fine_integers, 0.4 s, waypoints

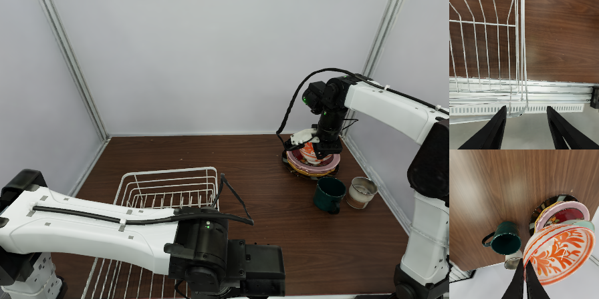R 368 -288 186, 16 -10 -98, 98 -9 17, 3. L 27 14 153, 31 -10 -95, 7 -99 13, 58. Camera -170 11 657, 77 0 -63, -1 -100 -1
36777,-28816,18624,21954,19853,777,332,2679,1352,15322,29875,1386,4645,5797

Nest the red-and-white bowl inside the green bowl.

46067,-32571,19143,22434,19018,2054,0,2684,1347,15340,29876,1385,4645,5734
